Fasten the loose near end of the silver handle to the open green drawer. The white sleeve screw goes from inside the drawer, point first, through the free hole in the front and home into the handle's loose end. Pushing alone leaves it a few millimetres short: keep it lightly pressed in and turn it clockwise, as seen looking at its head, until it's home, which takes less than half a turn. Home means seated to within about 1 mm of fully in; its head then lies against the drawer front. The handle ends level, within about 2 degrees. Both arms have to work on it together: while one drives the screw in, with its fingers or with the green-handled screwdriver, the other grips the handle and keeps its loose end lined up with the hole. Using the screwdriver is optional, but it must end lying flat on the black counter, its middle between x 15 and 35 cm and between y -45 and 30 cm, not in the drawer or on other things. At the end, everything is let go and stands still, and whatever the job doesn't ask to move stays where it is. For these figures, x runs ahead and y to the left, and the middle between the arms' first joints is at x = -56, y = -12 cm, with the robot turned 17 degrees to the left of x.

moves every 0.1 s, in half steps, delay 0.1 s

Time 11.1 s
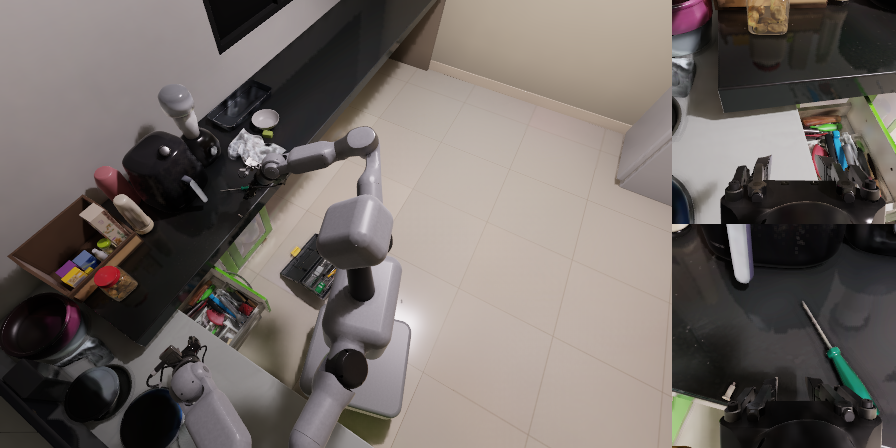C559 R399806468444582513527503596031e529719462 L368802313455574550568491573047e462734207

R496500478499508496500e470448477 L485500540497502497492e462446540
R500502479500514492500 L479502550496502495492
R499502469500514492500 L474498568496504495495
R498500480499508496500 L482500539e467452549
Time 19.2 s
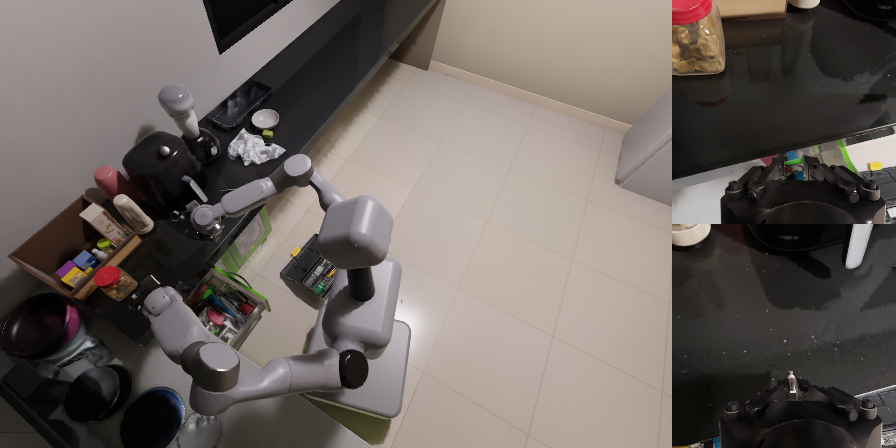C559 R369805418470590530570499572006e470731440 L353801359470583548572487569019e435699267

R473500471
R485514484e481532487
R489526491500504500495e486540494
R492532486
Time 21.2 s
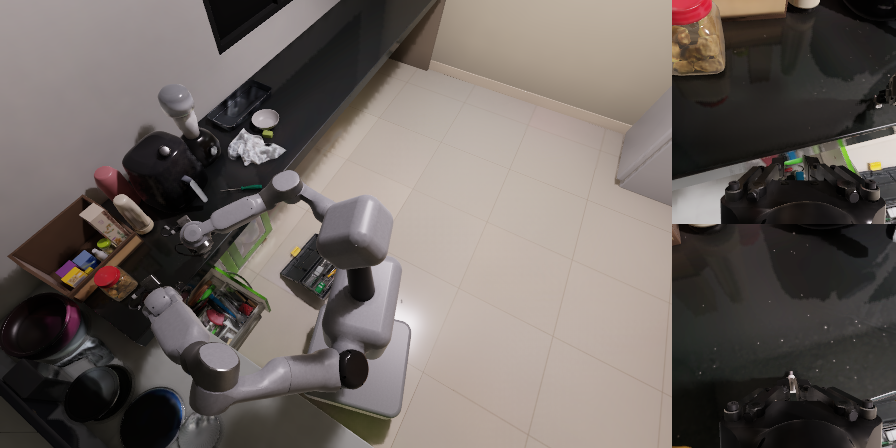C559 R361815409471591530572500569006e461743431 L353801359470583548572487569019e435699267

R500504500
R502504499
R501504502e500514500
R501506502e500516500
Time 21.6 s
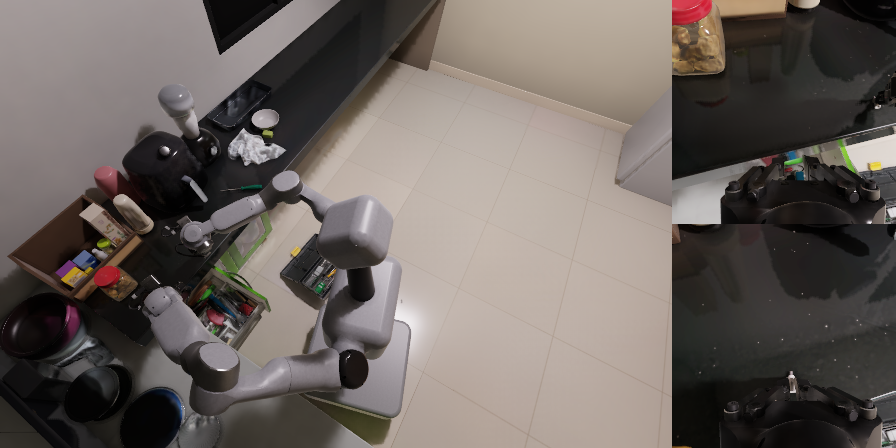C559 R361815409471591530572500569006e460743431 L353801359470583548572487569019e435699267

R502506499
R502506501
R502508501
R500500500
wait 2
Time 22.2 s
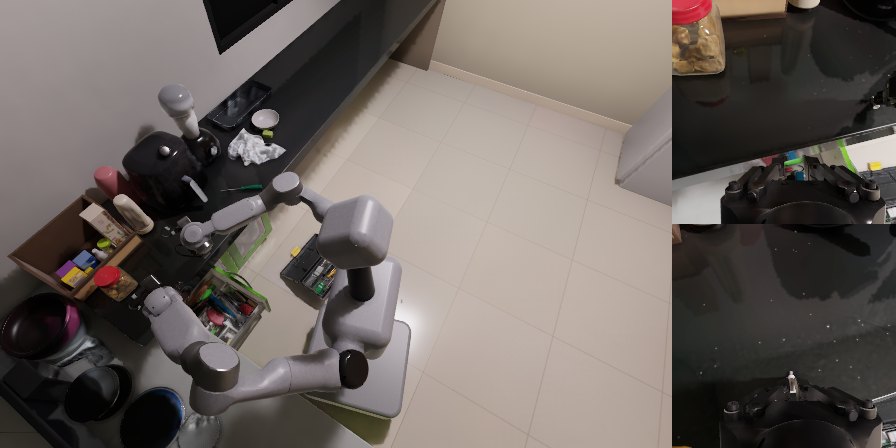C559 R360816409471591530572500569006e460745431 L353801359470583548572487569019e435699267

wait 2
R500500500500500500517
R500500500500500500517
R500500500500500500514
R500500500500500500505
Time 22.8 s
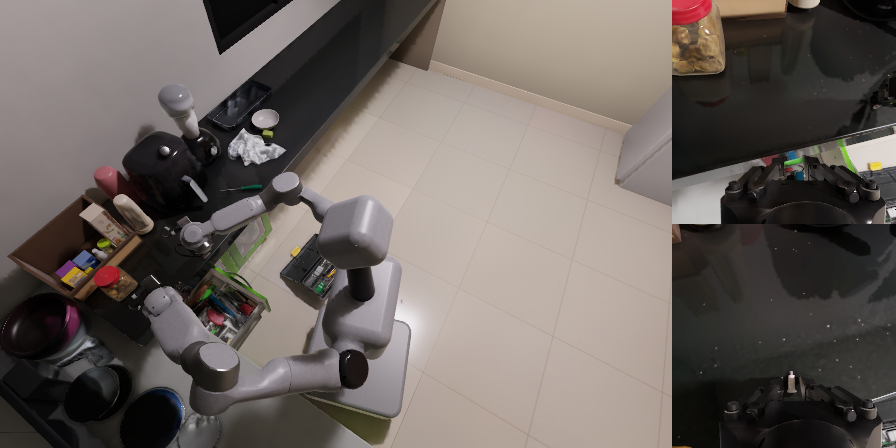C559 R360816408471591530572500569019e460745431 L353801359470583548572487569019e435699267

hold
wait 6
R500486500
R500472500
R502458501510488507500
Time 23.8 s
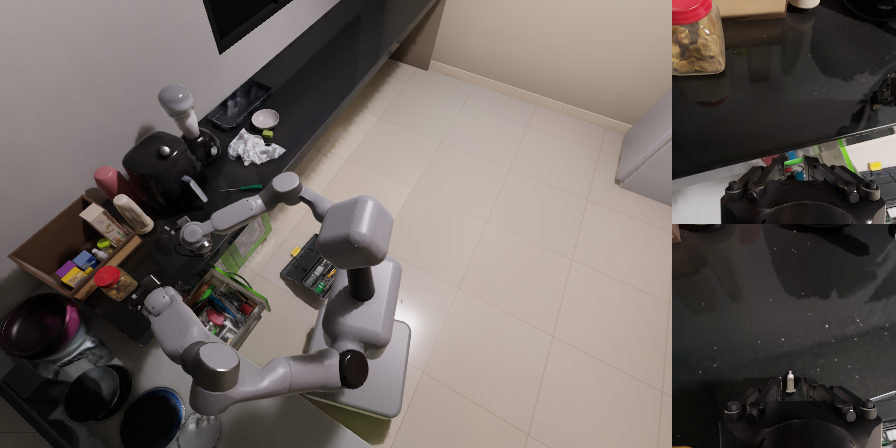C559 R361814409471591530572500569022e461744431 L353801359470583548572487569019e435699267

R507452502522478510500 Le509482524
R520460498526474511500 Le511478530
R524466497524472512500 L496500495
R534482496524472510500e534458532 L502498508
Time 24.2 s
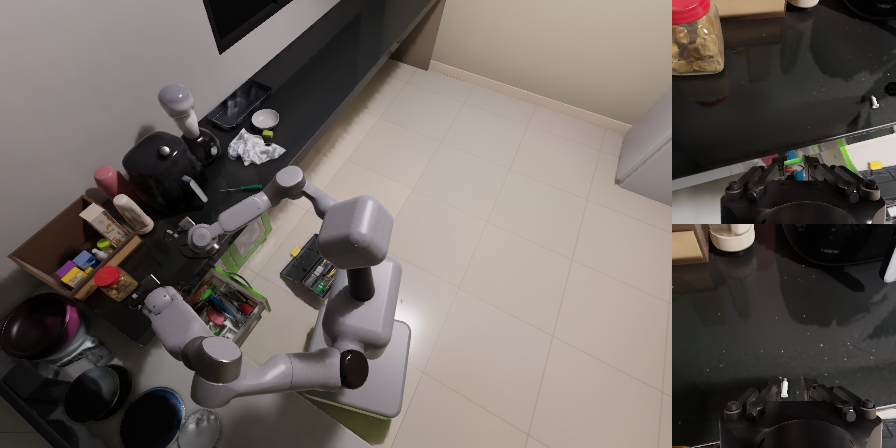C559 R362805409460583538562494578022e464739435 L353801359470583547572487568019e436697270

R542494494526472509500e535450527 L508500521
R550500494528472511500 L513500530
R555508494526474511500 L513502531e506488536
R558510491524472510500e533462521 L513502530e506488534
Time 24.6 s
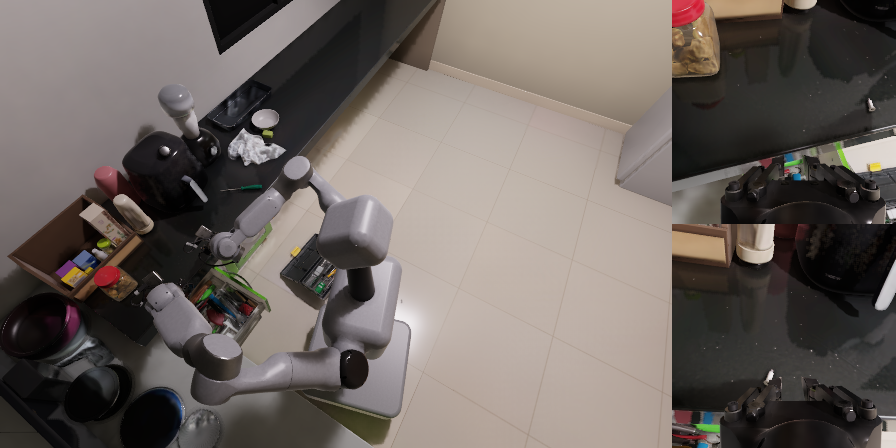C559 R370803409445571544547482586022e471732441 L354801363470583547571487569019e436697272

R558510491523472508500e531452514 L510500526
R555504494526472509505 L508498527
R557512494526474509505 L511498530
R558514493526474509505e521474506 L511500530
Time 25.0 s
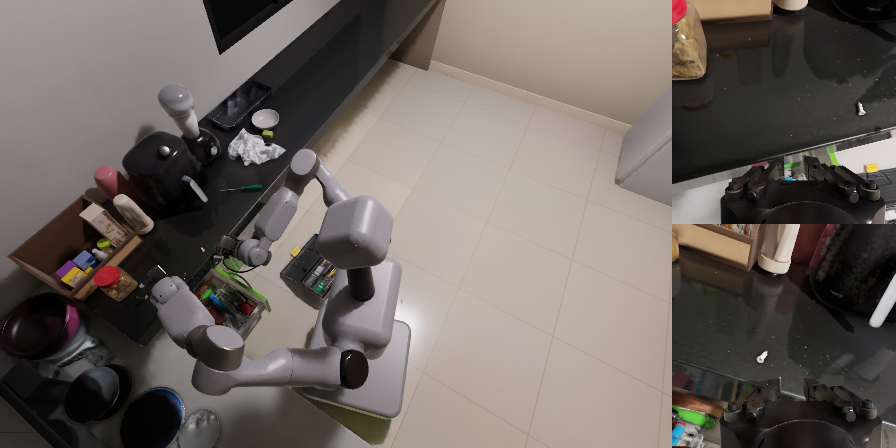C559 R380804408431558544532469590024e477726445 L356801368470583547571487569019e436696276

R558512493526474509500e518466503 L511500530
R558508493526472509500 L511500530e494508508
R558512493525474507500 L508500529e491510505
R559516495523476508500 L511500530
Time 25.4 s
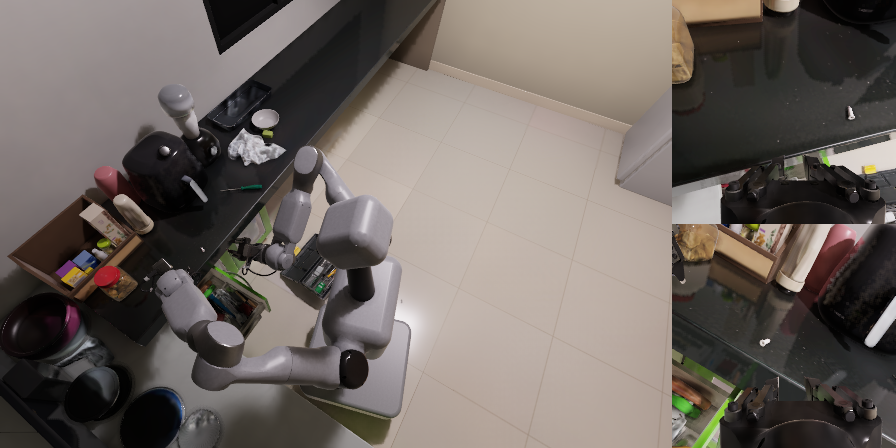C559 R390805407419543539518454587027e481723446 L358801373470583547572487569019e435697278

R555516494523474508500e506490498 L511500530
R552528499525474507500e496496495 L511500530
R543532498526474509500 L510502528e493510510
R535548500525476507505 L510502528e490514507
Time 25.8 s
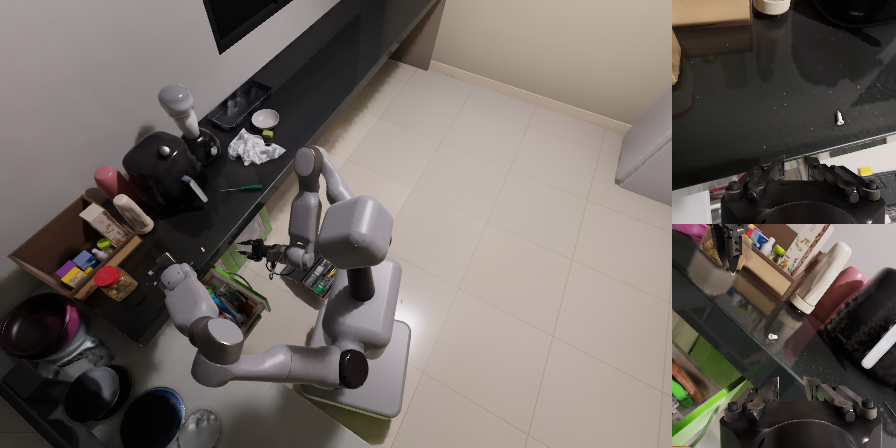C559 R400807406409529529506439579027e481723447 L360801378470583547572487569019e434698280

R527556500525476507505 L513502531
R522560504525476507505e499566519 L511500530
R520560505526476509500e524582539 L511502532
R520562513526480509500 L511502530e491514511
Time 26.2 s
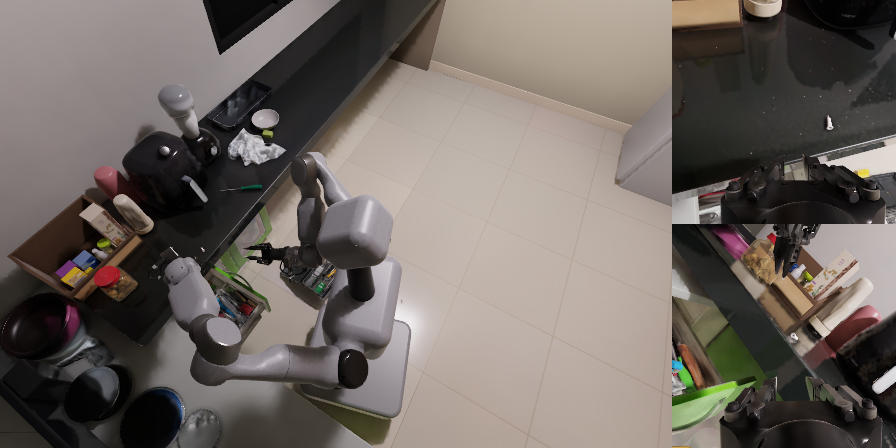C559 R404816404403517515497426567032e479732448 L362801383470583547572487569019e433700281

R518562511526478509500 L513502530e488518508
R517560508526476509500 L513502531
R517558509526478509500e525556520 L511502532
R517558509526478509500e529554521 L513504531
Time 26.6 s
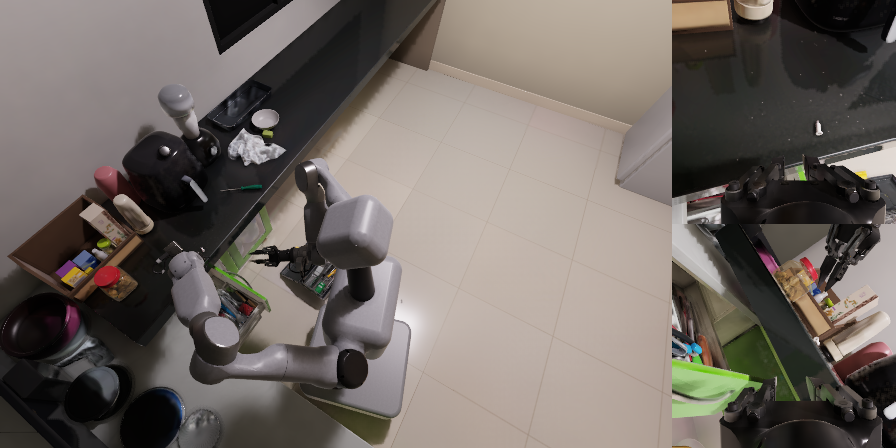C559 R408827403400508499492414551033e481745452 L363800388470583547571487569019e431703282

R516558512526478509500 L513504531e491516513
R515556508526476511500 L513504531e488520510
R516558506526476511500e522548510 L514504533
R516558506526476511505e534548517 L511506532
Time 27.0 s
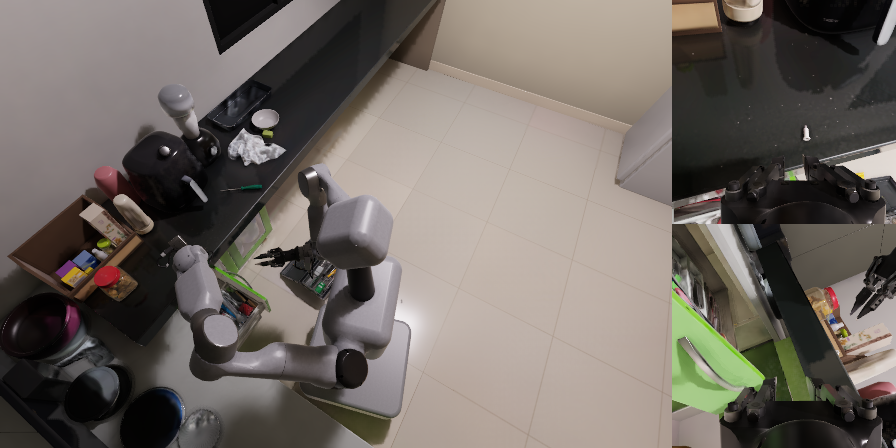C559 R411838403402502481492406533033e483754453 L365801393469583547571487569019e429706284

R517556514526478511505 L513508531
R512554507526476511505 L509514531e488524516
R514556504528476511500e515540502 L504518528e485530513
R501562498526476509500e519548501 L503526526
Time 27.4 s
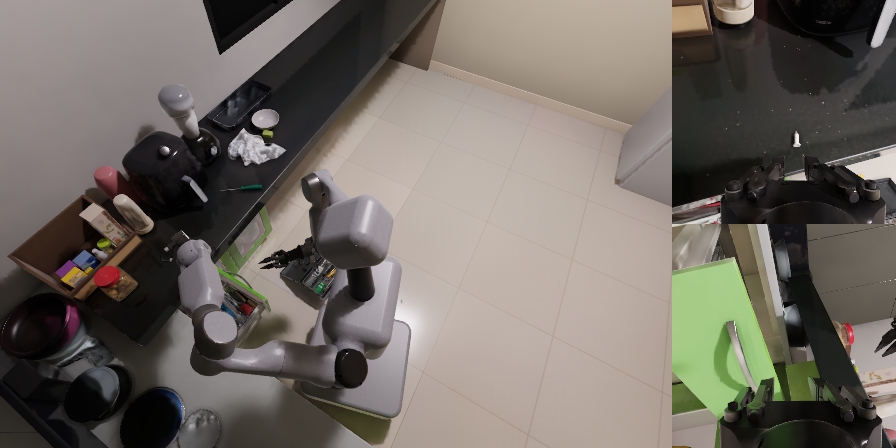C559 R415849403407499463496401514038e485763453 L366802398469583547572487569019e428709287

R484562501521482508500 L499526519
R482540495515488508500 L503518516
R476524490506496505500 L503514512e493516506
R472518489e493520490 L501512510e493518504
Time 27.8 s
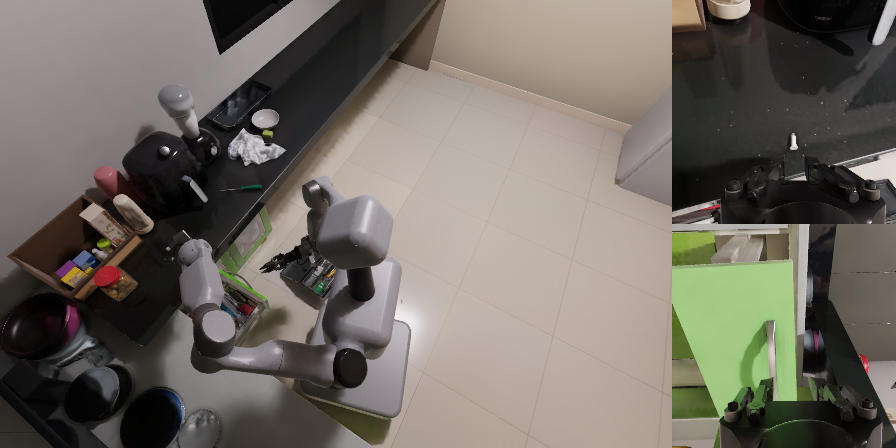C559 R413859402412500453500400501038e485771451 L365805401469583547571487569019e426713288

R471516486e483514484 L505514509
R477514492 L503510510
R485512490e480506483 L503508510
R488510495 L503508510
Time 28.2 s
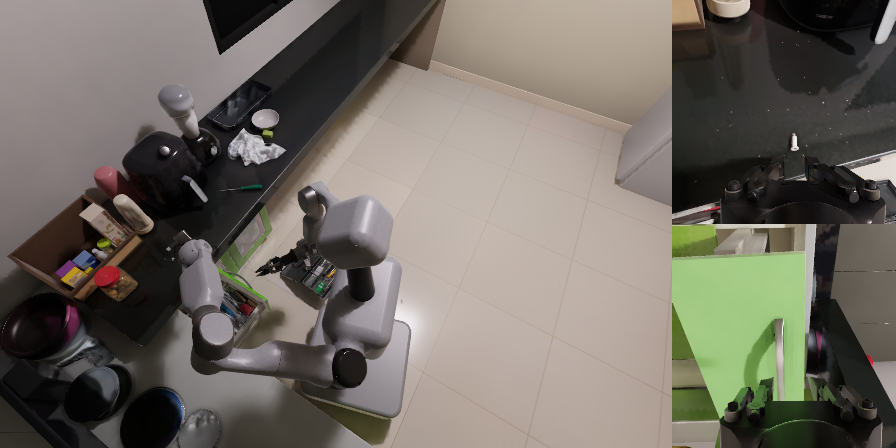C559 R407862399412499453501400501038e480774447 L365806401470583547571487569019e425716288

R490510495 L505508509
R490510495 L507508508
R490508495e491504490 L507508510
R490508495e491504490 L507508510e498508507
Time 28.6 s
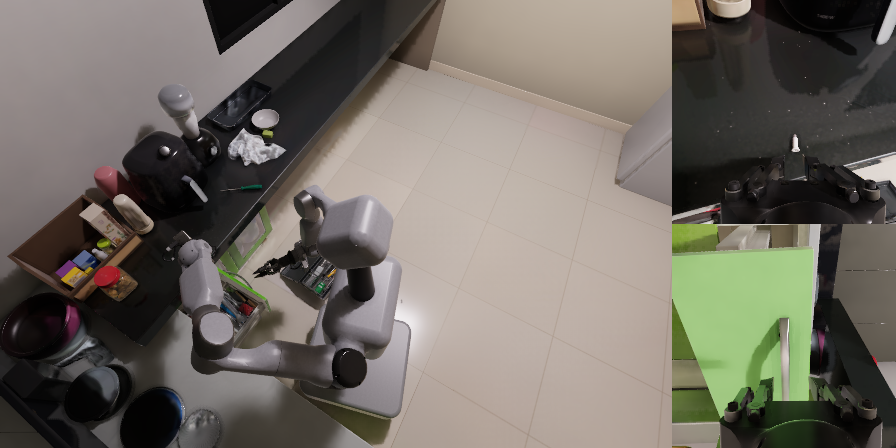C559 R405864398412499453501400501038e476775443 L365807402470583547571487569019e425716288

R495506497 L505508509e497508505
R501504498e503500503 L506506507
R502502501e507498508 L504504505
Re509498508 L506504507
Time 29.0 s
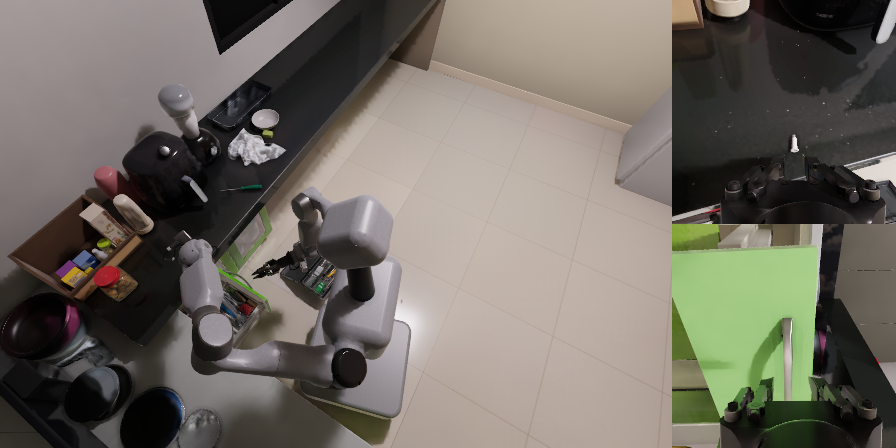C559 R404865397412499453501400501038e474776441 L365808402470583547571487569019e424718288

L506504507
L506502505
L503502503
hold
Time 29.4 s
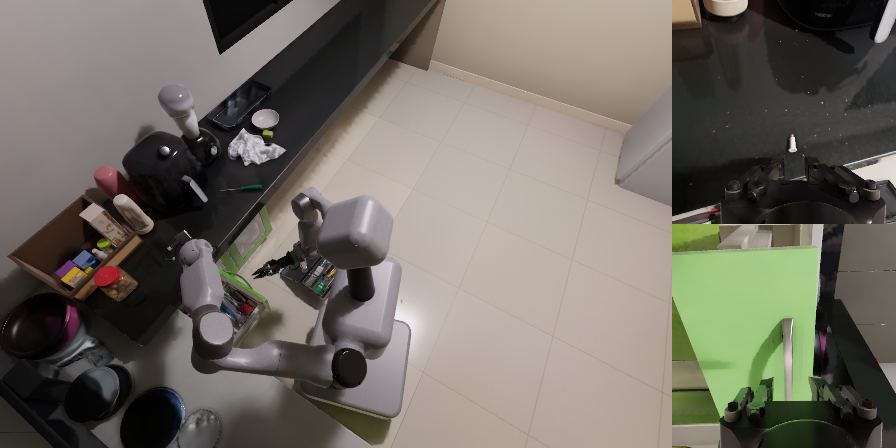C559 R404865397412499453501400501038e474776441 L365808403470583547572487569019e424717289

hold
hold
hold
R495502497502498499494 L499504502500498500500
R490502495502498499494 L495508506
